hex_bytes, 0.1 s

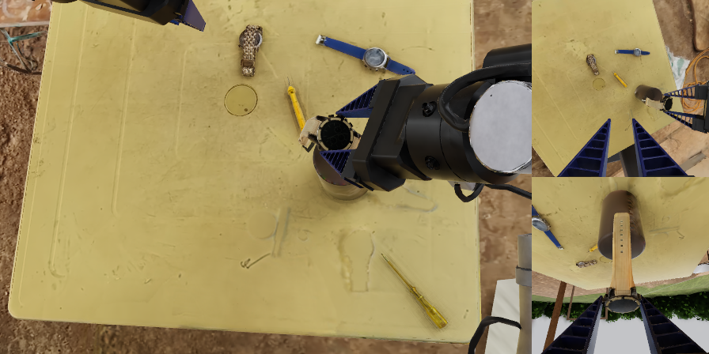R -46 679 218, -59 77 25, -39 0 -92, 49. L -187 549 310, 30 94 14, 89 -22 -41, 31. Camera 855, -18 95 24, 98 19 0

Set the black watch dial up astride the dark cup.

81D804852806851809B00800800800800800800AFA
